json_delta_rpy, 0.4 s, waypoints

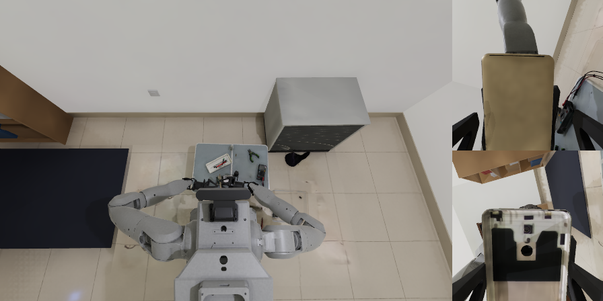R 328 14 212, 17 98 -7, -27 -2 -96, 71. L 287 49 215, -19 -98 6, -28 -1 -96, 86. Camera 56 -3 1558, 36 -1 -93, 0 -100 1

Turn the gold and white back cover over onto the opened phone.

{"right": {"position": {"x": 2.0, "y": -1.1, "z": 0.0}, "rotation": {"roll": -0.8, "pitch": -0.5, "yaw": 0.0}, "grip": 0.72}, "left": {"position": {"x": 6.7, "y": -18.2, "z": 3.5}, "rotation": {"roll": -0.4, "pitch": -0.8, "yaw": 0.4}, "grip": 0.97}}
